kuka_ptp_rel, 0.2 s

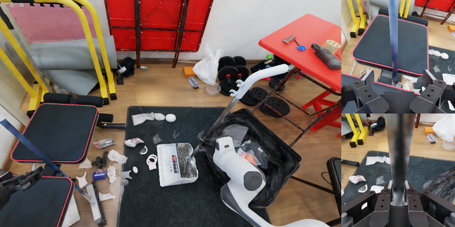R joints 25 -38 -7 -150 -36 159 -6, 483 -101 472, 77 9 -63, 11 -99 -1, 18. L joints 23 -30 26 -116 -29 116 4, 376 585 619, 76 -7 -65, 4 -99 16, 85. Camera 153 220 1197, 57 -20 -80, -17 -98 12

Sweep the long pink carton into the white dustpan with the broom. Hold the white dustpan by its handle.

R: PTP_REL {A1 -2.47, A2 0.63, A3 -0.56, A4 -2.97, A5 -2.26, A6 4.49, A7 0.95}
R: GRIP(0.4)
